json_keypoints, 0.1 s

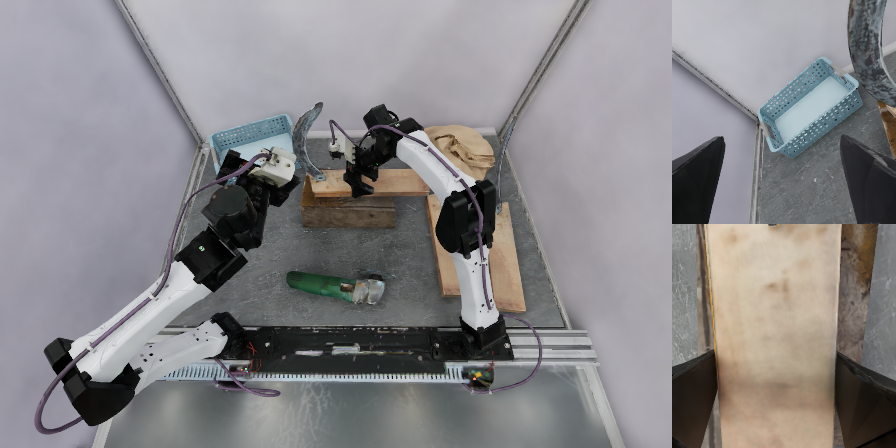R 434 -14 139, 6 64 -77, 100 -4 4, 81. L 307 201 367, 100 -2 0, -1 -82 -57, 86. Camera -113 13 855, 49 3 -87, 1 -100 -3
{"right": {"points": [426.5, -90.5, 230.6, 383.3, -11.5, 136.6, 483.9, -15.7, 141.0]}, "left": {"points": [186.8, 203.5, 367.5, 306.0, 157.6, 337.4, 307.5, 245.1, 397.5]}}

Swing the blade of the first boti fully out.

{"right": {"points": [420.9, -87.8, 228.5, 389.9, -6.5, 140.8, 449.7, -6.7, 139.7]}, "left": {"points": [186.8, 203.5, 367.3, 306.0, 157.6, 337.3, 307.5, 245.1, 397.5]}}
